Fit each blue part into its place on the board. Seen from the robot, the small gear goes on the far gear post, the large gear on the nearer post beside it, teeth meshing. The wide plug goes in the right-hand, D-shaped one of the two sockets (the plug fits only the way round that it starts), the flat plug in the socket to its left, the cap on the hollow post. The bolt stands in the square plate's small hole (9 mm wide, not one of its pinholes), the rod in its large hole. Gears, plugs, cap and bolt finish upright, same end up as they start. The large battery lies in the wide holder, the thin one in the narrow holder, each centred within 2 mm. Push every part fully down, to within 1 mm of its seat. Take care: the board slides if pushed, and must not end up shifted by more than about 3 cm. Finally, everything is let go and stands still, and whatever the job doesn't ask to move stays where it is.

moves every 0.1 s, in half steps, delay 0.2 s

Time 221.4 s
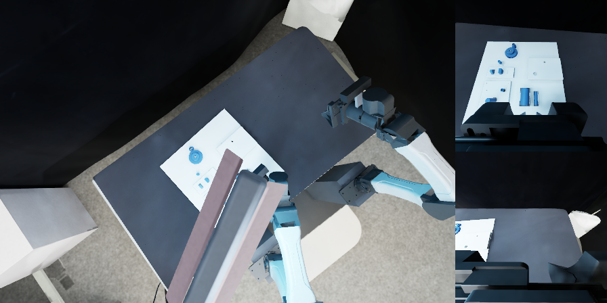C582 R591712321455567559579500561074 L526739253457578545572499569023

done
